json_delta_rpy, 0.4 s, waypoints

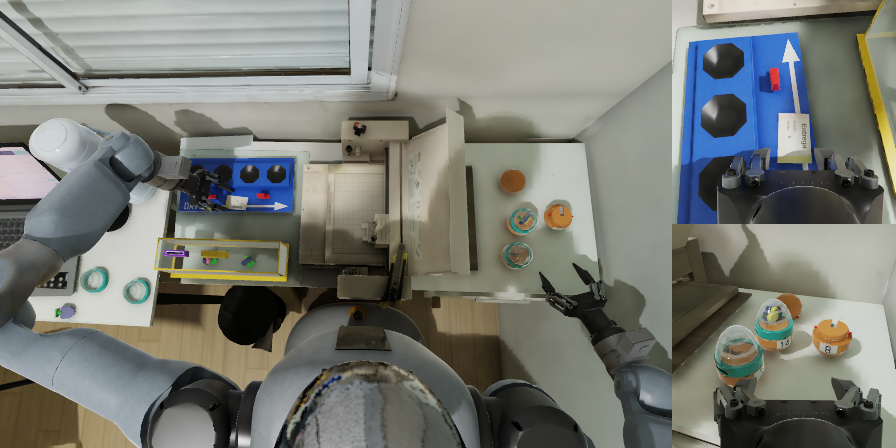R 249 -479 56, 83 23 -51, 26 -96 0, 82. L 432 347 27, -4 -42 -91, -99 11 -1, 49. Camera 145 9 1002, 22 5 -97, 1 -100 -5

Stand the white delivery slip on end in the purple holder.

{"right": {"position": {"x": -0.2, "y": 0.0, "z": 0.0}}, "left": {"position": {"x": -0.5, "y": 0.4, "z": -5.2}, "rotation": {"roll": 0.0, "pitch": 0.2, "yaw": 0.1}, "grip": 0.47}}
